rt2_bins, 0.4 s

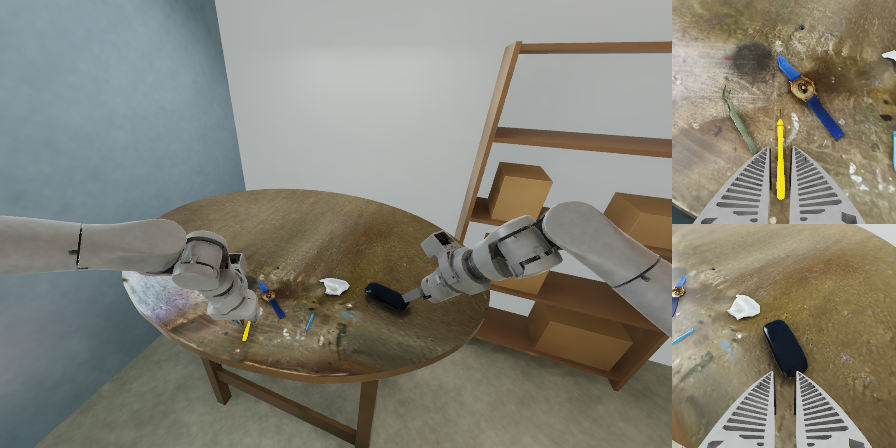R 412 -176 97, 50 27 -82, 48 -88 0, 25. L 387 255 23, 40 2 -92, 6 -100 0, 25. Base. Camera -110 25 609, 87 0 -50, 1 -100 1

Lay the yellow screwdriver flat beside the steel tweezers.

0 128 128 128 128 128 128 201 127 128 126 128 128 128 200 128 128 128
